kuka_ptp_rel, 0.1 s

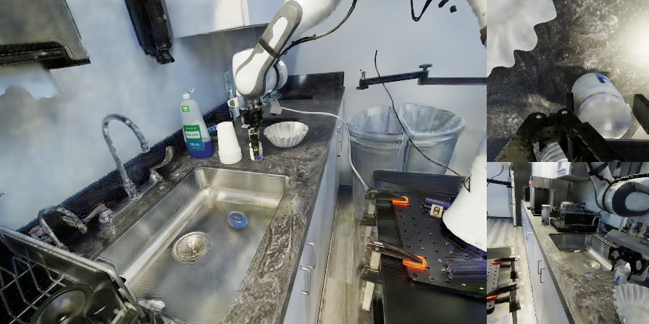R joints -29 33 9 -107 -5 139 -39, 593 -219 36, -2 3 -100, -34 94 4, 63. Camera 286 526 430, 39 -79 -47, -92 -37 -14

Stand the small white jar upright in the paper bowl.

PTP_REL {A1 -0.10, A2 -0.04, A3 0.08, A4 -0.08, A5 -0.13, A6 0.11, A7 0.03}
GRIP(25.9)
